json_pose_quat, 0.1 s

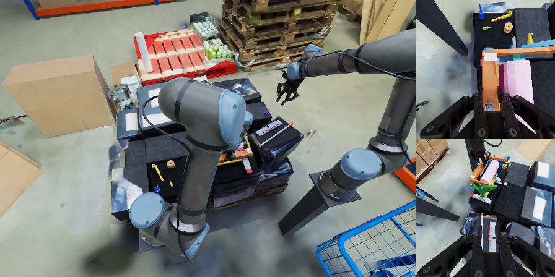R 523 -354 324, -20 44 -87, 91 41 1, 34. L 311 30 185, 1 26 -97, 100 0 1, 37. Camera -264 245 1146, 59 -12 -79, -22 -98 -1
{"right": {"position": [0.523, -0.354, 0.324], "rotation": [0.209, -0.524, -0.814, -0.138], "gripper": 0.034}, "left": {"position": [0.311, 0.030, 0.185], "rotation": [0.087, -0.699, -0.703, -0.095], "gripper": 0.037}}

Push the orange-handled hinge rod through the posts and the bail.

{"right": {"position": [0.527, -0.366, 0.313], "rotation": [0.209, -0.524, -0.814, -0.137], "gripper": 0.035}, "left": {"position": [0.312, 0.030, 0.185], "rotation": [0.087, -0.700, -0.703, -0.094], "gripper": 0.000}}
